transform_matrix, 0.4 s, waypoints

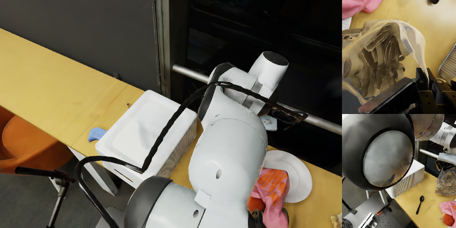R 736 -27 194, -6 11 -99, -35 93 12, 7. Camera 231 -3 918, 53 24 -81, 41 -91 -1
matrix: -0.936 -0.346 -0.063 0.736 -0.351 0.930 0.110 -0.027 0.021 0.125 -0.992 0.194; gripper: 0.007

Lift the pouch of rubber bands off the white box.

matrix: -0.936 -0.349 -0.043 0.735 -0.352 0.929 0.119 -0.029 -0.001 0.127 -0.992 0.180; gripper: 0.000
